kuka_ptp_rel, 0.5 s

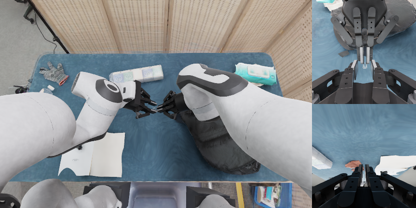R joints 8 3 11 -145 72 135 1, 408 12 148, -4 71 -71, -100 -6 0, 6. L joints -48 -4 36 -151 -70 136 88, 407 49 162, 5 -71 -70, -100 -7 0, 26. Camera 157 8 853, 36 4 -93, 7 -100 -1

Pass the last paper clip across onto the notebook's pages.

R: PTP_REL {A1 0.00, A2 0.00, A3 0.09, A4 -0.03, A5 0.01, A6 0.20, A7 0.00}
R: GRIP(0.3)
L: PTP_REL {A1 0.13, A2 -0.04, A3 -0.15, A4 -0.15, A5 -0.58, A6 0.14, A7 0.48}
L: GRIP(0.0)
